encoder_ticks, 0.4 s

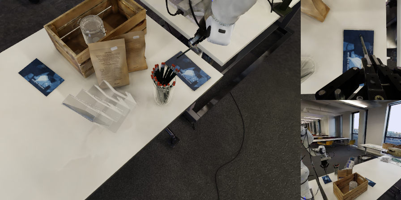R joints 14 -12 31 -152 -10 128 -38, 285 210 164, 1 -34 -94, -100 0 -1, 6. Camera 789 527 827, -31 -34 -89, -74 67 1
2202,1916,2403,321,1930,3509,1615,6

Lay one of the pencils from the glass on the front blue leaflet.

2204,2129,2439,430,1794,3538,1789,0
